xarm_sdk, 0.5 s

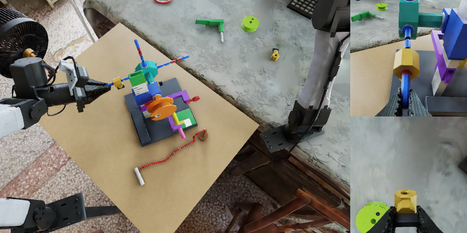R 503 -557 140, 35 -13 -93, -35 -94 -1, 21. L 283 119 150, 5 -95 -32, -100 -6 3, 7. Camera -83 15 709, 36 -10 -93, -32 -95 -2
right.set_servo_cartesian([502.9, -556.6, 139.7, -179.7, -21.9, -20.6])
right.set_gripper_position(190)
left.set_servo_cartesian([282.9, 119.3, 150.4, 174.6, -71.1, -81.3])
left.set_gripper_position(68)

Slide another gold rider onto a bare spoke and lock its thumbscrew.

right.set_servo_cartesian([541.5, -494.1, 187.6, -179.1, -34.4, -13.0])
right.set_gripper_position(84)
left.set_servo_cartesian([282.9, 121.6, 145.9, 172.1, -70.1, -78.1])
left.set_gripper_position(42)
